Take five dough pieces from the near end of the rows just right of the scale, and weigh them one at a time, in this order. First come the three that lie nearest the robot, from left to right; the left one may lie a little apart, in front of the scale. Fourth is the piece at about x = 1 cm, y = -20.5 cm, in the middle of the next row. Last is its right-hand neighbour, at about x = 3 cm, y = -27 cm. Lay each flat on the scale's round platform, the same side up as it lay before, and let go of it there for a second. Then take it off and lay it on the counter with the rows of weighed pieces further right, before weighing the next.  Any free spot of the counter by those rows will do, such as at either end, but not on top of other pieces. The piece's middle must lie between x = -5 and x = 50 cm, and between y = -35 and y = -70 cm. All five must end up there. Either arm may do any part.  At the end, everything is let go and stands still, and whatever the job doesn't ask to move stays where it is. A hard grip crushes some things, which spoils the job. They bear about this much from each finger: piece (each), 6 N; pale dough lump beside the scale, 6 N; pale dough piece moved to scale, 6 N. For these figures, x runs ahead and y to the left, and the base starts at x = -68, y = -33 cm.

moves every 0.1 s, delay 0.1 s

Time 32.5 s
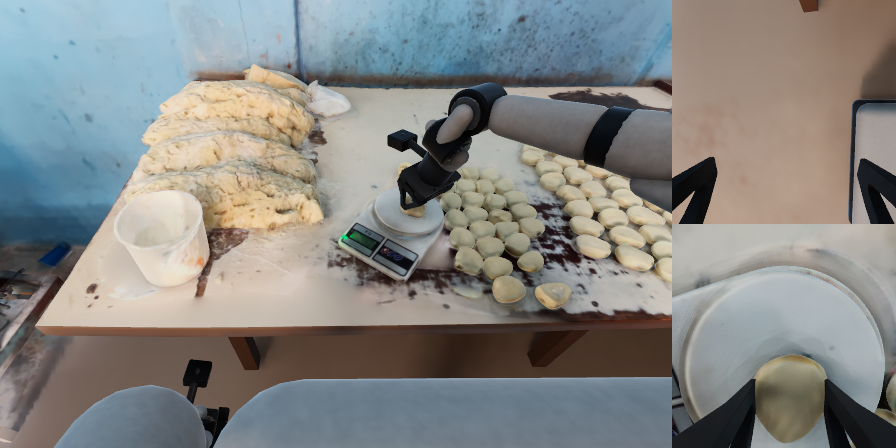C546 R539618375480595525580501560046e589542300 L431691290477592532597524500090e459604206

R501503499500500499515e499496500
R502503499
R502500500
hold
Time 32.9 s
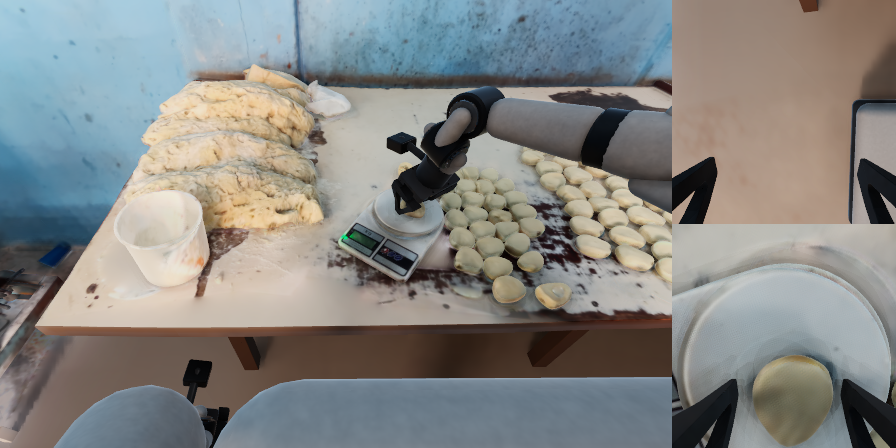C546 R539620374480595524580501560065e588542301 L431691290477592532597524500090e459604206

R502501500
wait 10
R502500499501500500481
R504500498501500500481
R503501498500500500483
R503501499500500500494
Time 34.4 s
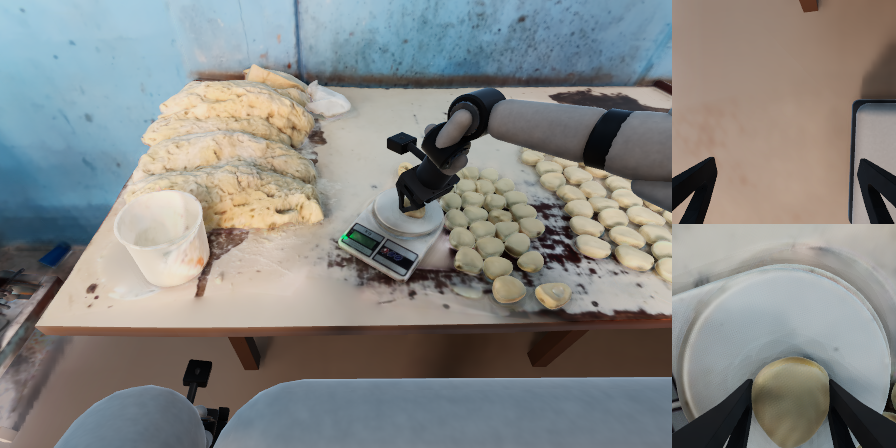C546 R539620374480595525580501560044e589541300 L431691290477592532597524500090e459604206

hold
hold
hold
hold
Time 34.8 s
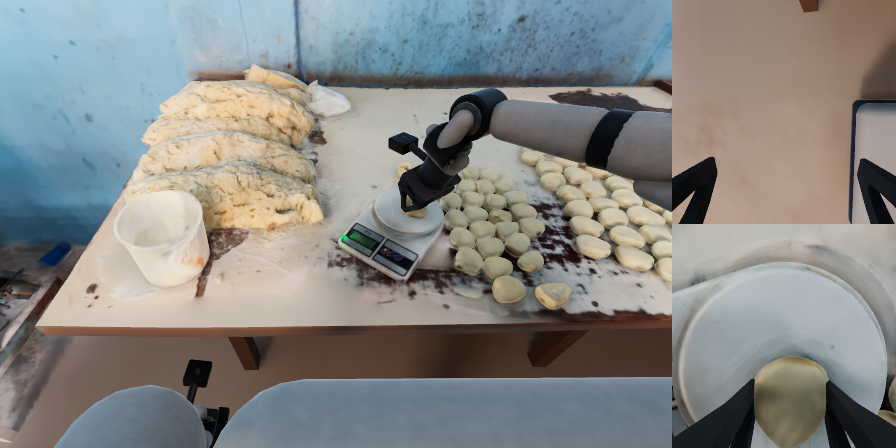C546 R540620375480595526580501560041e589541300 L431691290477592532597524500090e459604206

R500494499
R500487499
R500479500
R501471501
R515476504500502500500e504479496
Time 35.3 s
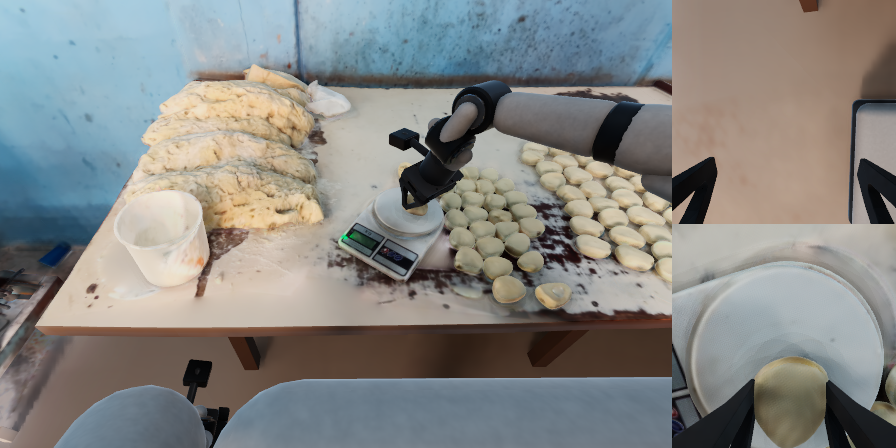C546 R540616373480595525580501561041e590539299 L431691290477592532597524500090e459604206

R528482507500505500500e507480494
R548492510500508499500
R557502510500510500500
R563507511500512500500
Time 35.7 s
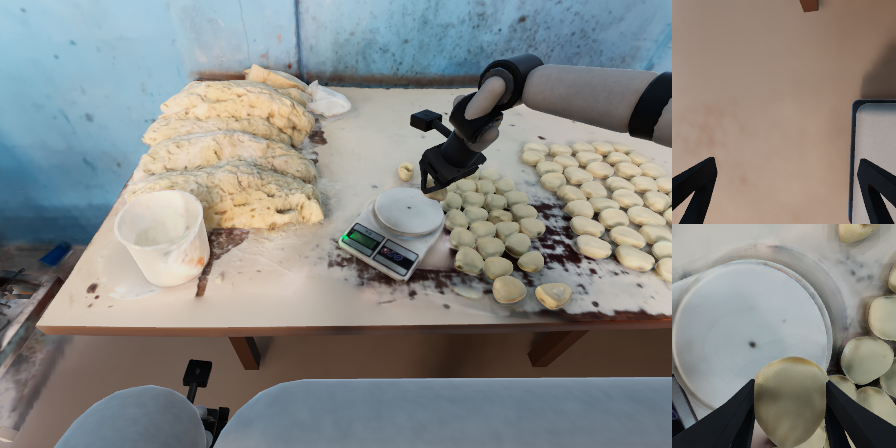C546 R551609377482595527583501555041e593533297 L431691290477592532597524500090e459604206

R565508510500513500500
R561506511500514500500
R560504512501514501500
R559506511500513501500
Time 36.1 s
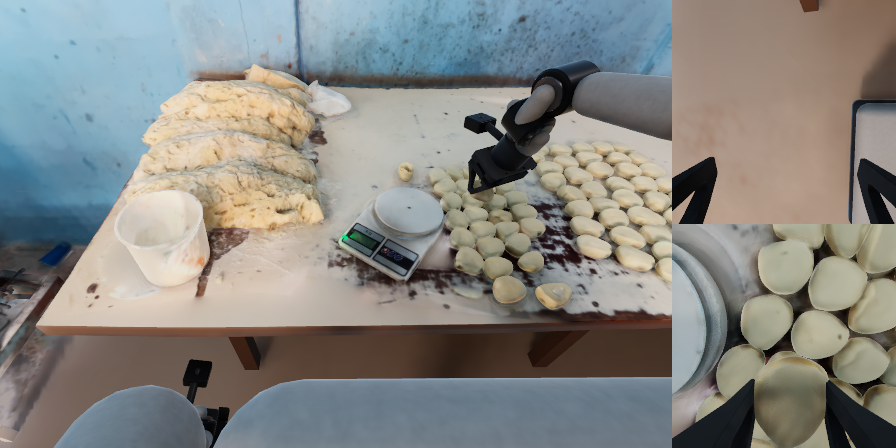C546 R577613381488595529592500539041e597533295 L431691290477592532597524500090e459604206

R561507510500513501500
R559508510500513500500
R553508511500511501500
R541510510500508502500
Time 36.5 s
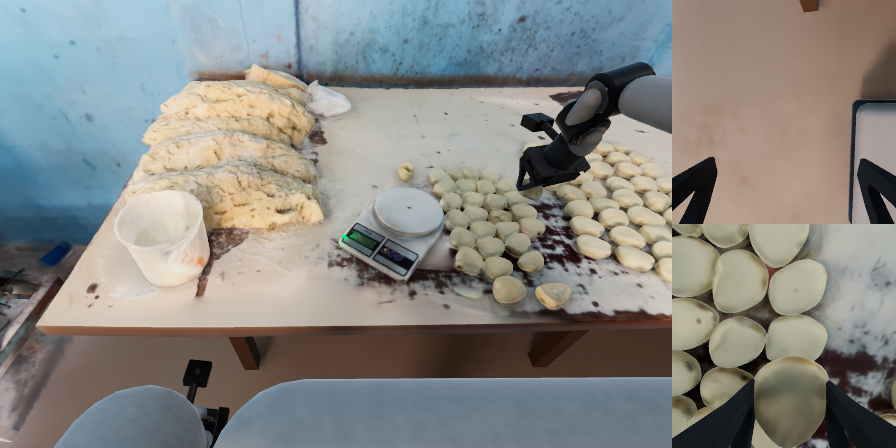C546 R605615386495595531598499520041e596535296 L431691290478592532597524500090e459604206

R534512509500506502500
R522512507500504502500
R511514503499502502500
R499512502
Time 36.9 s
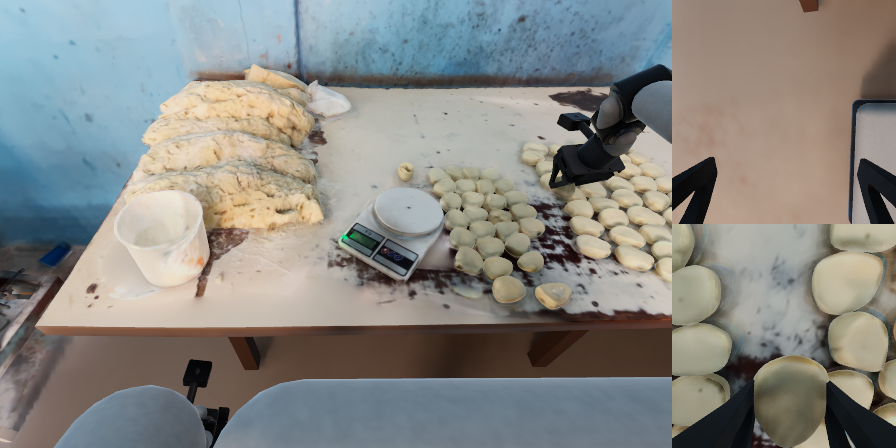C546 R622617390498594533599498512041e589538302 L431691290478592532597524500090e459604206

R497509498
R494505498
R496501500
R497500501
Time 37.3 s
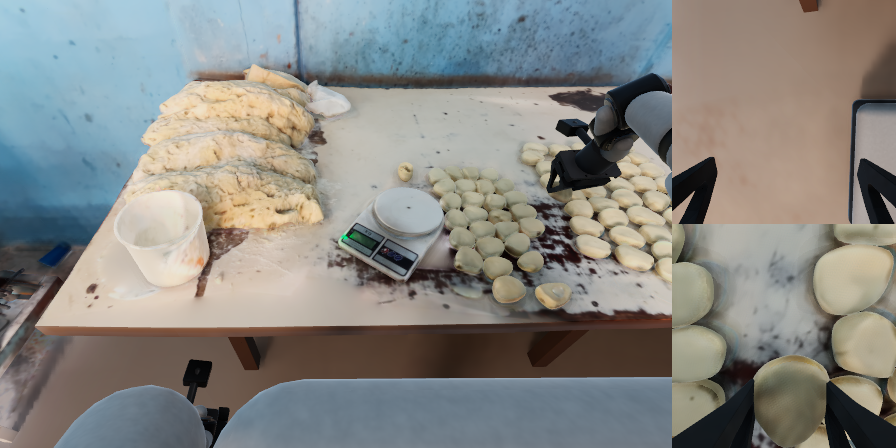C546 R623620390497595532599499511041e590543302 L431691290477592532597524500090e459604206

R497500500
R496500501
hold
hold
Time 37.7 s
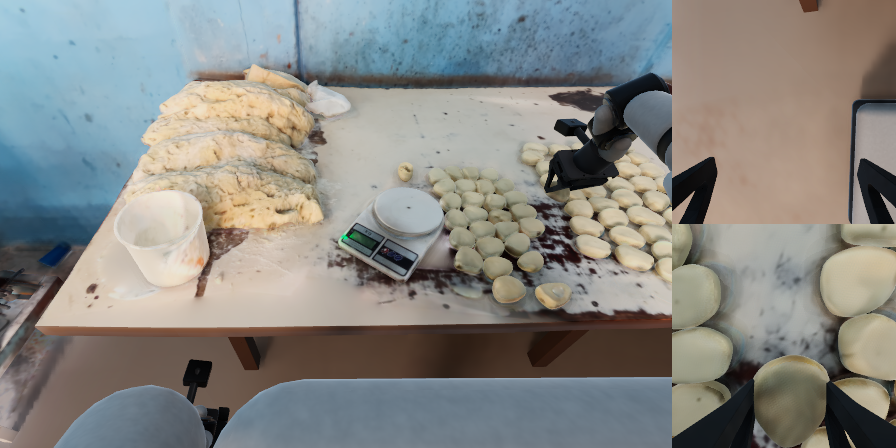C546 R621620390496595532599501511041e590543303 L431691290477592532597524500090e459604206

hold
R499504502
R498509504
R495516502
R494521499
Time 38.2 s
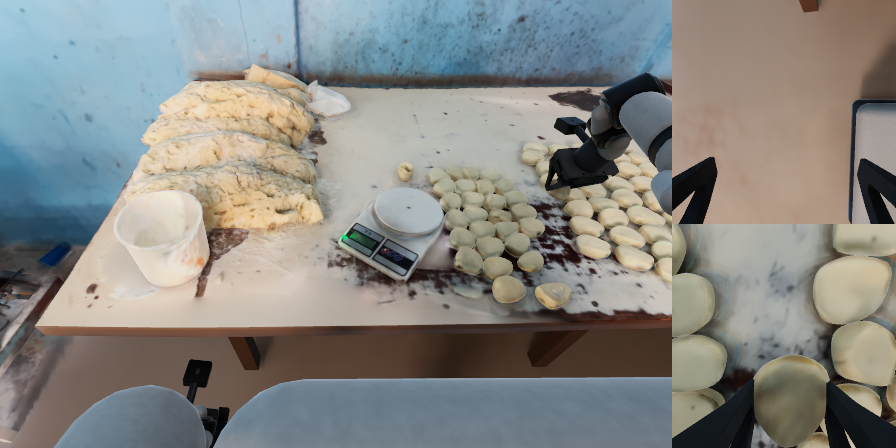C546 R622621391497594533599499511041e589546303 L431691290477592532597524500090e459604206

R497518498
R498513499
R497509500
R497507501
